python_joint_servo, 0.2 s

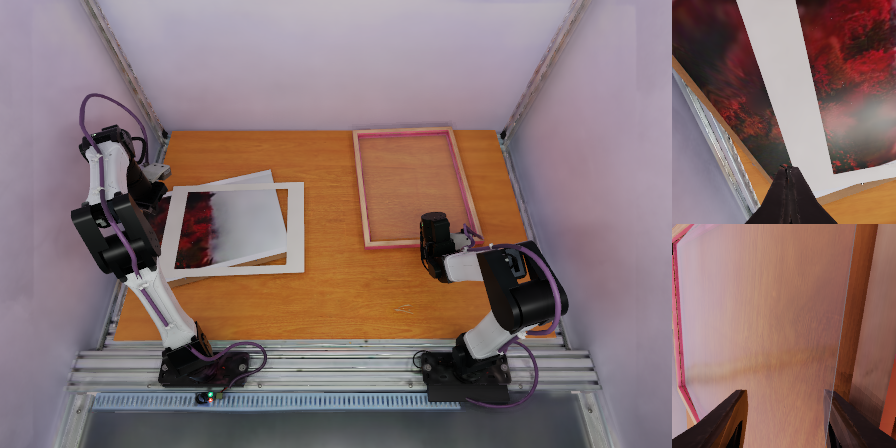R joints 15 92 27 23 21 95, 362 -268 43, 76 -16 -63, -65 -10 -76, 39. L joints 24 120 109 -79 0 37, 371 469 129, -1 0 -100, -22 -98 0, 0. Camera -163 4 967, 51 -1 -86, 0 -100 1
right.servo_j([0.265, 1.606, 0.466, 0.410, 0.363, 1.650])
right.gripper.move(0.039)
left.servo_j([0.416, 2.097, 1.898, -1.370, -0.002, 0.637])
left.gripper.move(0.000)

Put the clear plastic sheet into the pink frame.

right.servo_j([0.252, 1.591, 0.618, 0.115, 0.314, 1.709])
right.gripper.move(0.040)
